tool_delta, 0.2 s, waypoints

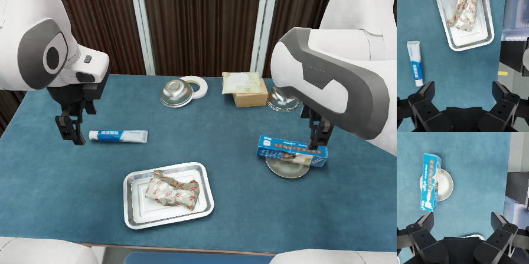R 238 537 443, 1 100 0, -6 0 -100, 85. L -262 530 456, 0 100 -1, -5 -1 -100, 85. Camera 819, -1 77 64, 100 2 0

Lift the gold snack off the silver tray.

R497450560497500500500 L560496560492500503500
